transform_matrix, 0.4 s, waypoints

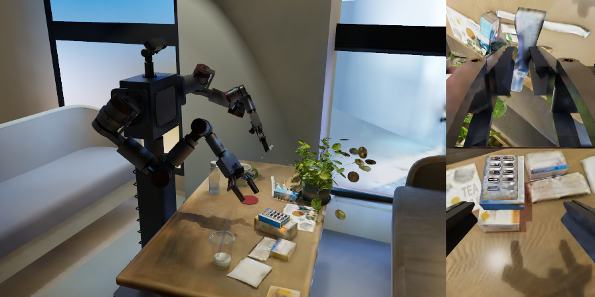R 551 -284 140, 67 -24 -70, -34 -94 -1, 81. L 493 208 177, 50 -40 -77, -19 82 -54, 15. Camera 936 -1680 880, -32 88 -34, 94 34 0
right matrix: 0.659 -0.343 0.669 0.551 -0.248 -0.939 -0.238 -0.284 0.710 -0.009 -0.704 0.140; gripper: 0.081
left matrix: -0.845 -0.187 0.502 0.493 -0.416 0.818 -0.396 0.208 -0.337 -0.544 -0.769 0.177; gripper: 0.015

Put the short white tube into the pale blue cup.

right matrix: 0.664 -0.347 0.662 0.551 -0.248 -0.938 -0.243 -0.284 0.706 -0.003 -0.709 0.137; gripper: 0.082
left matrix: -0.671 0.336 0.661 0.428 0.078 0.918 -0.388 0.153 -0.737 -0.209 -0.642 0.197; gripper: 0.000
